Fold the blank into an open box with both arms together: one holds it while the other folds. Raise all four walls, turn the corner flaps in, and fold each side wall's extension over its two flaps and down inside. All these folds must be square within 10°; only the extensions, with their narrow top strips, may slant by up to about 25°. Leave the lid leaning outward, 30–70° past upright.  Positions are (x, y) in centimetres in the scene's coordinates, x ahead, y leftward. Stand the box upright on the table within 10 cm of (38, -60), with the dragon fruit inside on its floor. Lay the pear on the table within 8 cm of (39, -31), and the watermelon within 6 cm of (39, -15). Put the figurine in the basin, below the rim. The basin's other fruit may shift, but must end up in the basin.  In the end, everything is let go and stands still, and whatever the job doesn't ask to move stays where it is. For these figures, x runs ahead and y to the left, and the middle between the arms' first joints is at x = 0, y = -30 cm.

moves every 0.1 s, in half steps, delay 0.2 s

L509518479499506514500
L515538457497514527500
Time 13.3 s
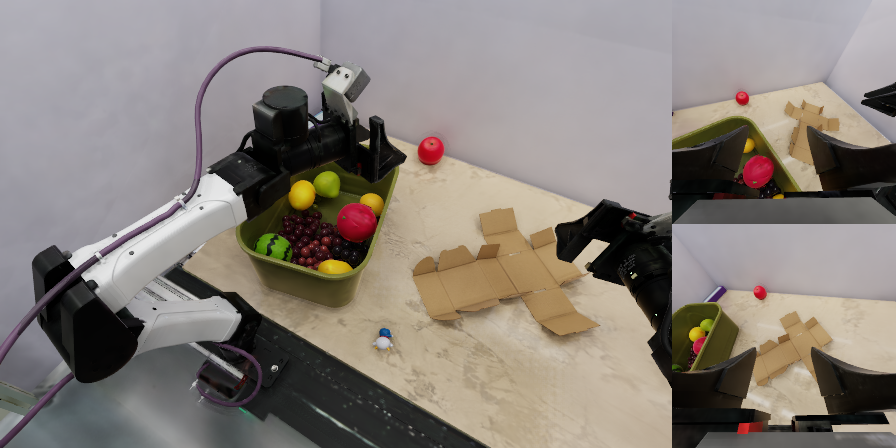C551 R597609335514524596596519481086 L521597373584506554554482418086

L522552437497520539500
L520552431500524544500
L519554432502522547494
L516558435503522549494
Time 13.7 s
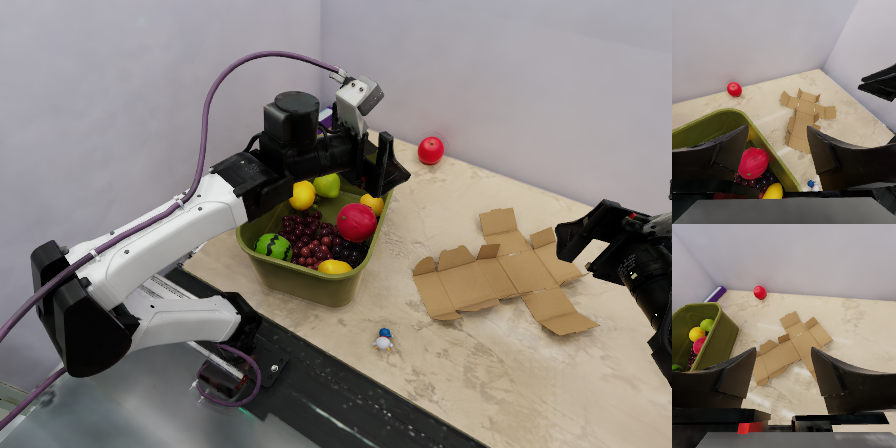C551 R597609335514524596596519481086 L524603366587517547549485414086

L516564435501522550493
L513564437501522550500
L512562436503520549500
L510560437503520549500
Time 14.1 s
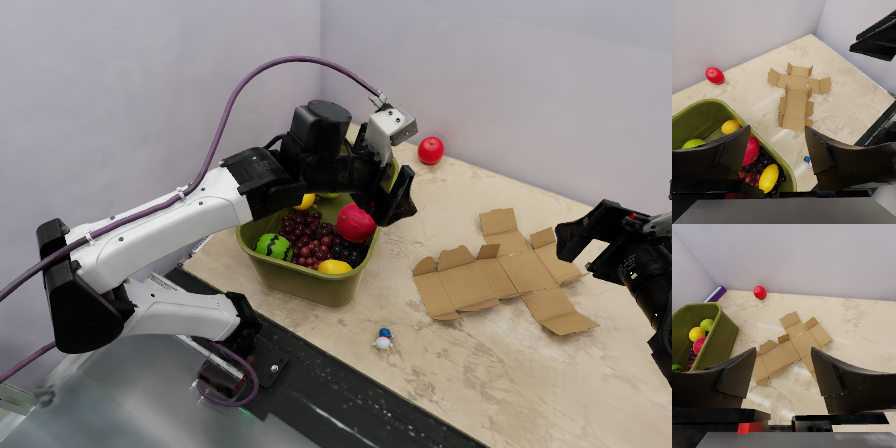C551 R597609335514524596596519481086 L529612353586539533538495408078

L510558437503522549500
L509556439503522549500
L509556439503522546494
L509554435503522546494
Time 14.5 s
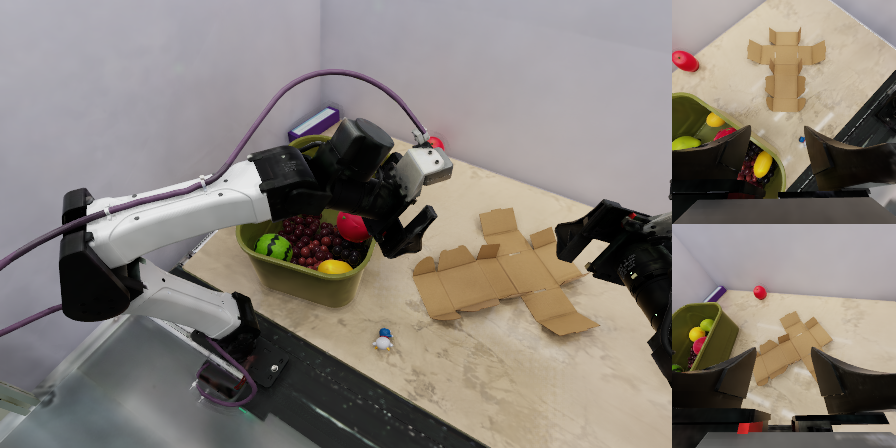C551 R597609335514524596596519481086 L532621343579557523527500404078

L507554436503522546493
L508552438503522546500
L501562446503522546500
L491572452502524547500
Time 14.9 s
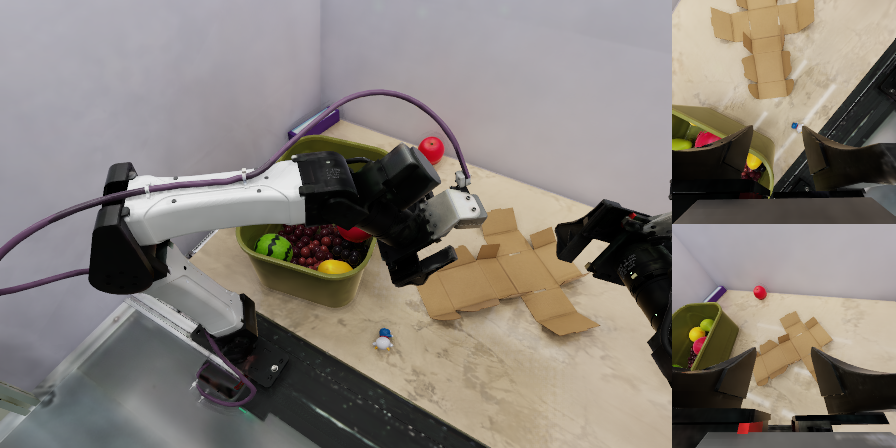C551 R597609335514524596596519481086 L535629332566574513514505401071

L476580466502522543500
L468584477501522541500
L468570484500520532500
L463580484501522534495
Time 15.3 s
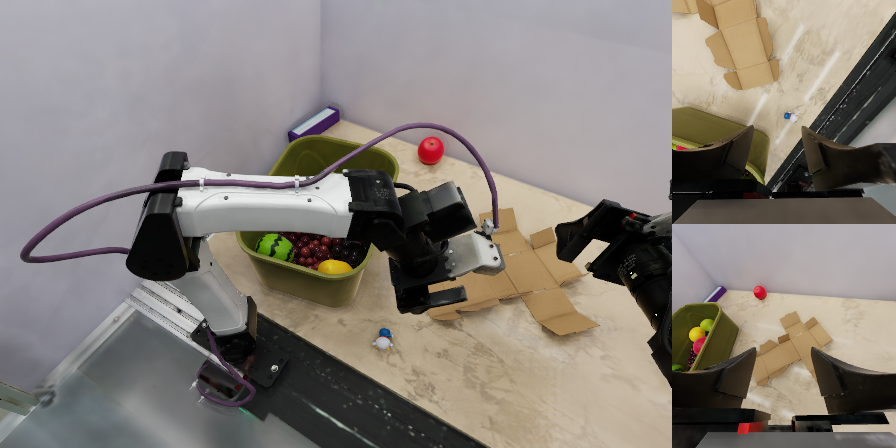C551 R597609335514524596596519481086 L536641325549587506502506400070

L460588482499522535495
L461586481498522533500
L468564484497518527500
L473552485496516521500
